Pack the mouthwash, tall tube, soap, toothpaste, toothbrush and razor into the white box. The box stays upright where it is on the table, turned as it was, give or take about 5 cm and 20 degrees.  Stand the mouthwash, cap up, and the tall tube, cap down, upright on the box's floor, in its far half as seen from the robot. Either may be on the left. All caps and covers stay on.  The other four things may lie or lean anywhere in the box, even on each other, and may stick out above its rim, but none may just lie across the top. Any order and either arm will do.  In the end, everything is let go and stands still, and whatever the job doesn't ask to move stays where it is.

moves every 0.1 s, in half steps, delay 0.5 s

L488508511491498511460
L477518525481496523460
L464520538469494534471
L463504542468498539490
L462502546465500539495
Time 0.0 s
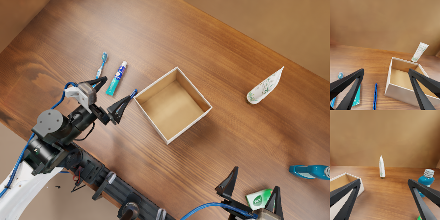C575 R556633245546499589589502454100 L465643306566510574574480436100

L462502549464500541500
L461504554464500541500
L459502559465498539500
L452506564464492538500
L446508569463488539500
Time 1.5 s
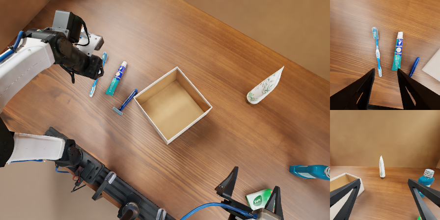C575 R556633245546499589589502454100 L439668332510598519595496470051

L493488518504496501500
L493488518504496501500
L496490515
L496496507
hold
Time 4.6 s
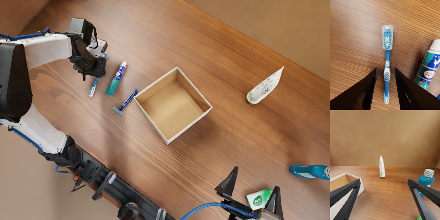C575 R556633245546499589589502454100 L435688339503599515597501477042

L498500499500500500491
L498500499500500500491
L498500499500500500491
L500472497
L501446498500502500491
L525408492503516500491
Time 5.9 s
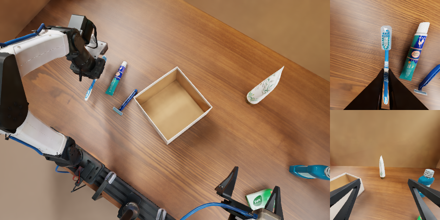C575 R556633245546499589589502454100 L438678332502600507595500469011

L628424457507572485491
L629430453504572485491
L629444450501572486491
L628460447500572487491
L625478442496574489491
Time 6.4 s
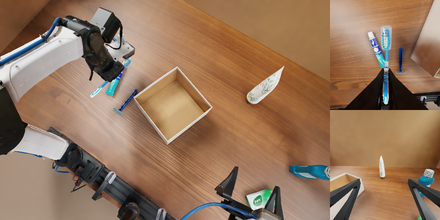C575 R556633245546499589589502454100 L459664324506600506573500432011

L625484439496574489491
L615488445496568489491
L606490447496562489491
L587490457495550491491
L573488464493542489491
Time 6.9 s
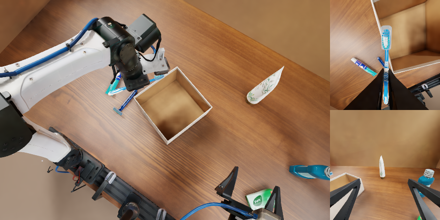C575 R556633245546499589589502454100 L482656313511599502533499405011

L550484477496528489491
L534482484496516489491
L524478489496510489491
L522478492495506491491
L522478492496506492491
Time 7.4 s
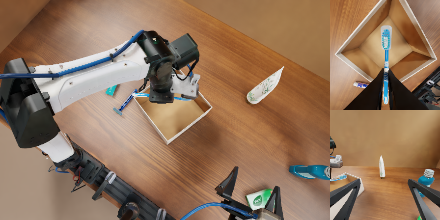C575 R556633245546499589589502454100 L501658303511599496493496400011

L522480492496504492491
L516486493496504492491
L509492492497502495491
L505496497
L504496498
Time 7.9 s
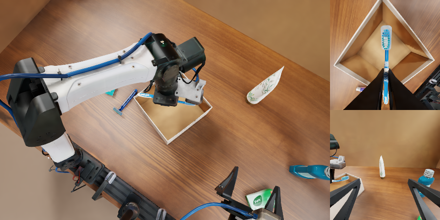C575 R556633245546499589589502454100 L503658302511599494485496401011

L503496500
hold
hold
hold
hold
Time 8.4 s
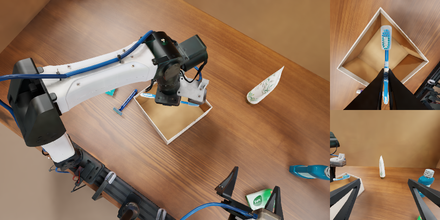C575 R556633245546499589589502454100 L506656301514599492484494402011

L500518500
L500538500
L497562497
L486584489494502508491
L480592484490506510491
L475594480485510511491
L472592477483516512491
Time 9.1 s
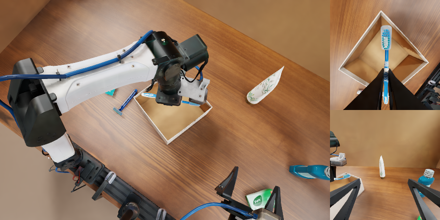C575 R556633245546499589589502454100 L506656301515598492483495402011

L471590479480518509491
L469584477480520509491
L468578479480518509491
L473564486484514507491
L475554490486510504491
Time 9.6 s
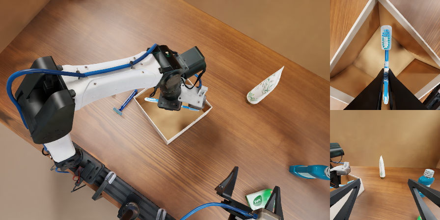C575 R556633245546499589589502454100 L508669300516598490480493402011

L478538492490506502491
L478526492492502504491
L478522492493500505491
L479522494493500505491
L478522492493500505491
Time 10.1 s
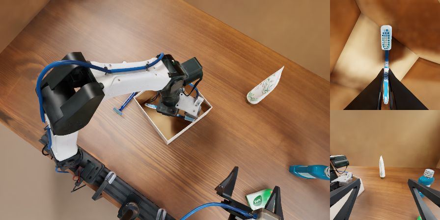C575 R556633245546499589589502454100 L505682297510597479469483406011

L479520494493500505491
L484516495496498505491
L490508500
L496502502
L499500502
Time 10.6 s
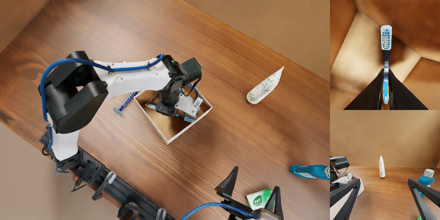C575 R556633245546499589589502454100 L505684297510597477467482407011

hold
hold
hold
L500500500500500500523
L500500500500500500523
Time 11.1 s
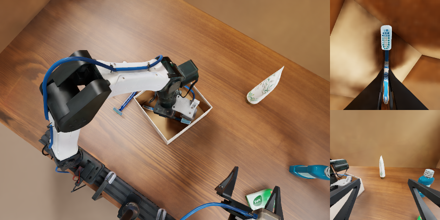C575 R556633245546499589589502454100 L503686296508596475468479408011

L500500500500500500516
hold
hold
hold
L503470503
L508442506500496500500
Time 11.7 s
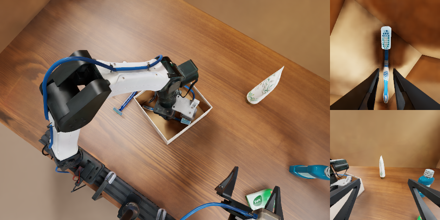C575 R556633245546499589589502454100 L503686296508596475468479408032

L517394517504482495500
L531354531510468485500
L521344541514448480500
L509352546516434477500
L475388549512424482500
L451418550511418486500
L424450552510416490500
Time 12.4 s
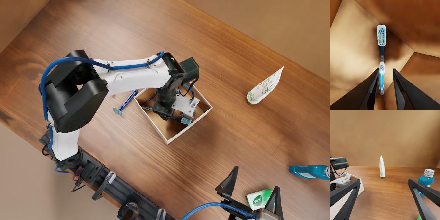C575 R556633245546499589589502454100 L501680295504596472472475407032

L411472551512418492500
L400488555514418496500
L395496559515420497500
L391504561516422500500
L387512560517422501500
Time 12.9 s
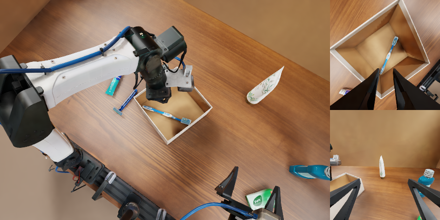C575 R556633245546499589589502454100 L499659304524596486506484402032

L387522560517424504500
L385528558518426507500
L392534553516432508500
L399536547515436510500
L423534540514450509500
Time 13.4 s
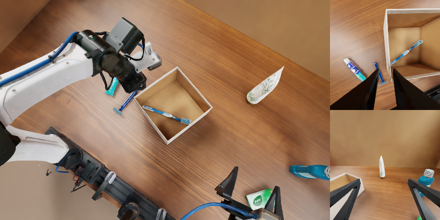C575 R556633245546499589589502454100 L478659316531595510559489420032

L441532534511462509500
L462518521506476508500
L474512510504486508500
L483504504502492507500
L488500505503494505500
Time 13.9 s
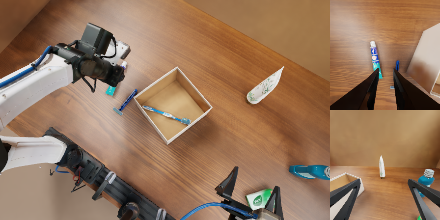C575 R556633245546499589589502454100 L459667327521593530588496453032

L488500505503494505500
L488500505503496505500
L489500504502496504500
L493498502
hold
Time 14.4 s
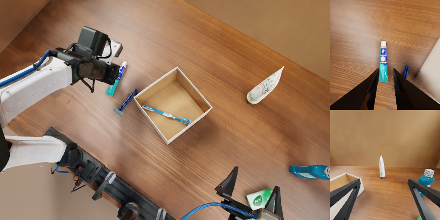C575 R556633245546499589589502454100 L455671330516592535593498463032

hold
hold
hold
L505524512500502500520
L508548525500504500520
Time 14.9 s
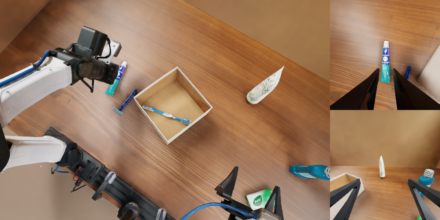C575 R556633245546499589589502454100 L453671331513592536594500465032

L508576525496506502510
L506590518495508503500
L507576511496508502500
L504562501496506502500
L503536497497506500500
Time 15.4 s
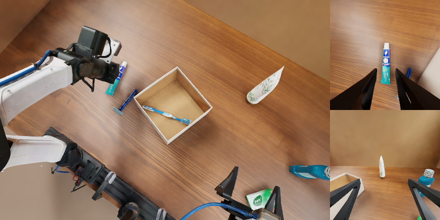C575 R556633245546499589589502454100 L454672333514591538594500466047

L503518497497506500500
L503508497
L504504498
L504504498
L504504498
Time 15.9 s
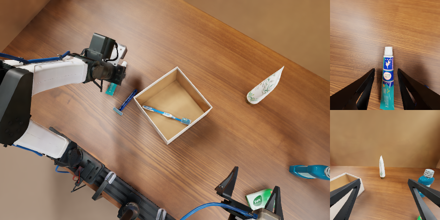C575 R556633245546499589589502454100 L455687338513592538594501465052

L504504498
L503504500
L503504500
L503502497
L503504497
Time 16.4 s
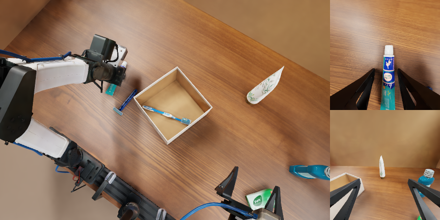C575 R556633245546499589589502454100 L454688337513592537593502464052

L503502497
L503502497
L501502498
L501502498
hold
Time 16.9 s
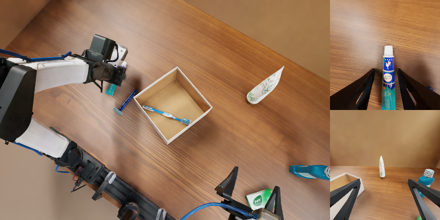C575 R556633245546499589589502454100 L454688338513592537593502463052

hold
L501502498498500499460
L501502498498500499460
L493502502499498504469
L487502503502496507481
L489502504502496507481
L487502503502496507481
L487474503502496507490
L490446502502496507490
L505398494502486507490
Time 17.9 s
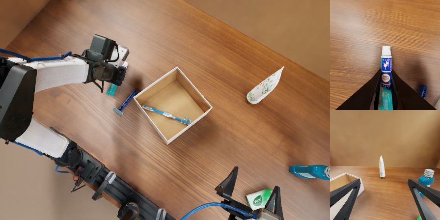C575 R556633245546499589589502454100 L457688337518592535592497461020

L525354492505476504490
L558326498515460497490
L578324494519446495490
L587354473519432495490
L590376463521420496490
L594402458525412495490
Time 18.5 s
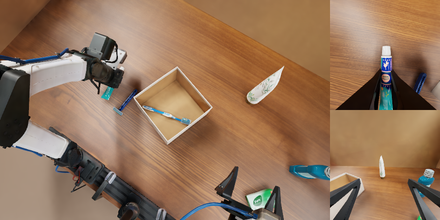C575 R556633245546499589589502454100 L454684330509596525593500463020

L600428457528406494490
L601460453527404496490
L605474451529404496490
L598486456528412494490
L593492462528418492490
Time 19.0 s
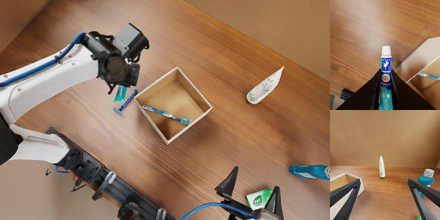C575 R556633245546499589589502454100 L470658319495597525599509488020

L575492471526432490490
L563492477522444489490
L540486489517462488490
L524482499516476487490
L514478501512486489490
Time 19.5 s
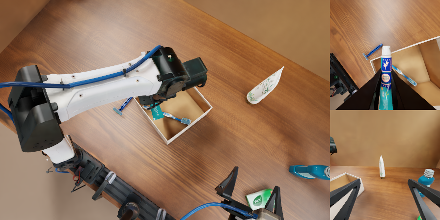C575 R556633245546499589589502454100 L490656305472593525592519535020

L512476502508492491490
L512476502508496491490
L510478500506498492490
L508482499505500494490
L506482502505500494490
